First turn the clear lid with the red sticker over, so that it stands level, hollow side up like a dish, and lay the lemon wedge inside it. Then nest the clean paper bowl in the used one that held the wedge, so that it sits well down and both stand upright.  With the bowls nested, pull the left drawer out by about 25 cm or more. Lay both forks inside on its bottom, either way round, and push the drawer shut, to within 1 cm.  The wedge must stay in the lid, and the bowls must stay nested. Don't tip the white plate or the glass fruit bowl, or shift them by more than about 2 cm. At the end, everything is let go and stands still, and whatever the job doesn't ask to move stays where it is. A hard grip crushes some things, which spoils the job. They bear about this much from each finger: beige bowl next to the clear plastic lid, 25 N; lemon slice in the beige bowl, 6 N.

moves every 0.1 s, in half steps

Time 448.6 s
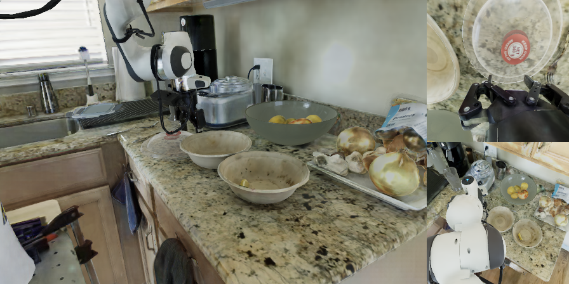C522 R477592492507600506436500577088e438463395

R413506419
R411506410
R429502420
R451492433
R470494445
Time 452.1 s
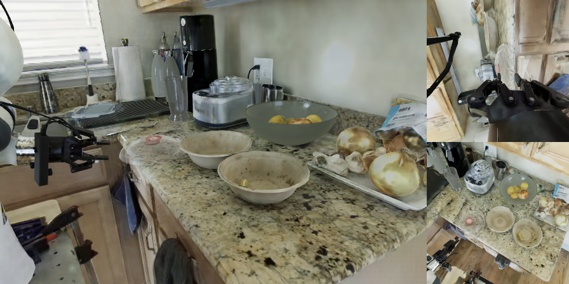C522 R418585450587522543477597497044e378456388

R499528497494492484500
R499522494495492487500
R499520494495492487500
R500520493496494488500
R501520491496494488500
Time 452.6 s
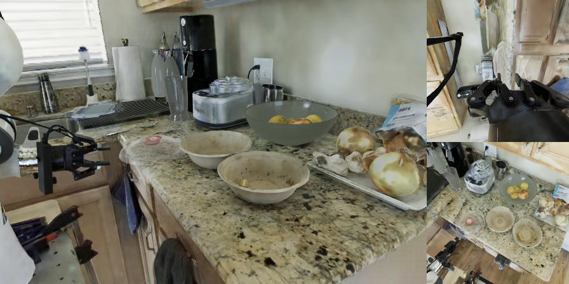C522 R418589451586517547484599495044e375462391

R501518491495494489500
R502514489497496491500
R502508489497498493500
R502502489
R503500492
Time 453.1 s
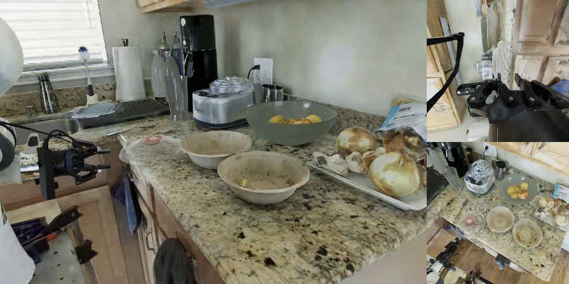C522 R418591451586514549487599494044e373465392

R504498491
R504498491
R502498489
R502500489
R501500491
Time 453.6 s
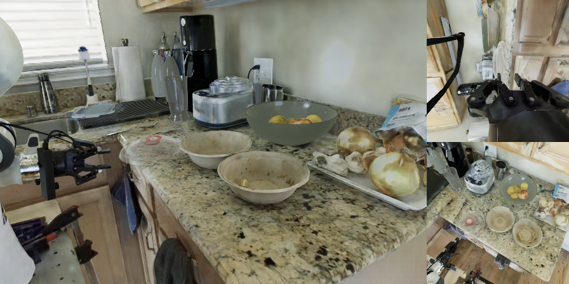C522 R418591451586514549488599494044e373465392

R500498493
R499498494
R499498497
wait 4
R512500511
R527500521
R539502531
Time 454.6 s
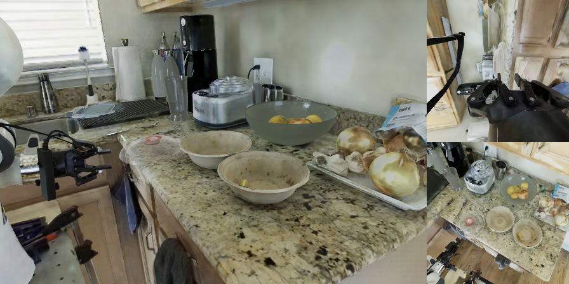C522 R419591450586513549489599493044e373465393

R548506543
R548510543
R546516539498502506500
R535520531498500506500
R526522525497500505500
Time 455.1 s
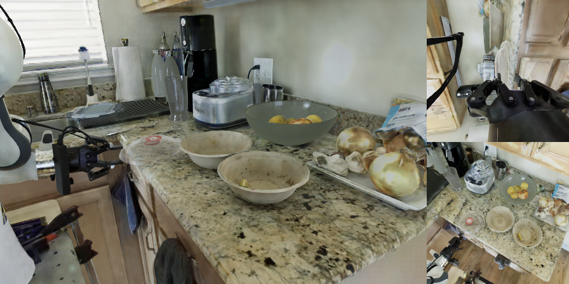C522 R426590455587512548490599494044e376465394

R515520520497500505500
R509520516
R507520514497498505460
R505520513497498505460
R505520513498498503460
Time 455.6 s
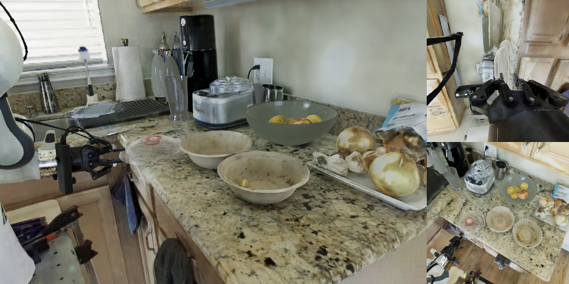C522 R427591456586513549489599493028e377465395

R508516510498500503467
R506512509499500502477
R504508505499500502486
R499506502501500503489
R498506499501500503490
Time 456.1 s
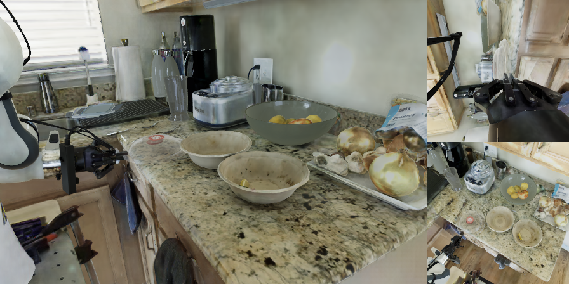C522 R429592458586514548488599492010e378466396

R497504498501500503490
R497504498
R497504498
R497504498
R498502499
R499486497
R499472497
R500424500
R499376502
R502334504502500497490
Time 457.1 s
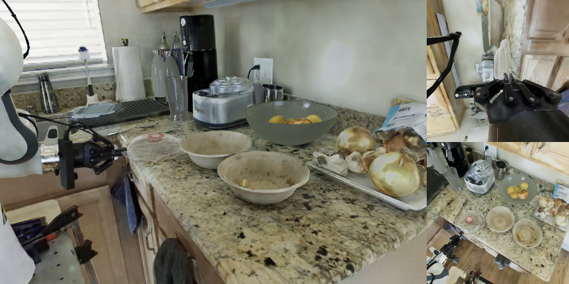C522 R428587459586515549487599493009e379462393

R506354499
R508342496501500491491
R511338495502500487491
R511324498504500483491
R511358495503500485491
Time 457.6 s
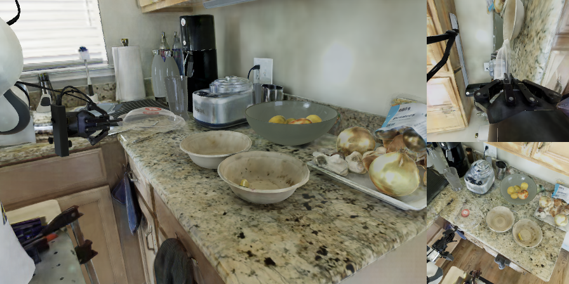C522 R427566462586512549489599495009e385448383

R510398490463496465491
R511436483422492447491
R512458482393488430491
R510466485379488422491
R509468487374488419491
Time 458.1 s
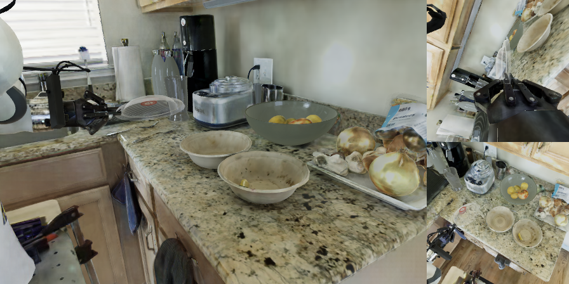C522 R427557462586512549520582446009e388443378

R508466488371488417491
R508466488371488417491
R507468490368488417491
R507468490368488417491
R507468490368488417491
